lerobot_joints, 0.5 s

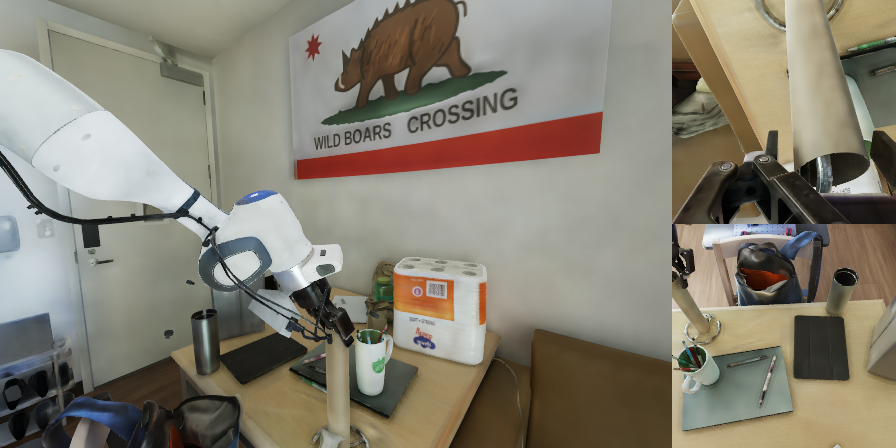R joints -30 14 8 -121 11 164 -23, 642 -259 268, 48 -9 -87, 20 98 1, 70. Camera 230 -623 568, 74 66 -11, 66 -75 -2
{"j1.pos": -30.5, "j2.pos": 14.4, "j3.pos": 8.4, "j4.pos": -120.9, "j5.pos": 10.6, "j6.pos": 163.9, "j7.pos": -23.0, "grip.pos": 79}

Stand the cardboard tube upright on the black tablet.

{"j1.pos": -30.2, "j2.pos": 14.3, "j3.pos": 8.0, "j4.pos": -120.9, "j5.pos": 10.1, "j6.pos": 163.7, "j7.pos": -22.6, "grip.pos": 7}
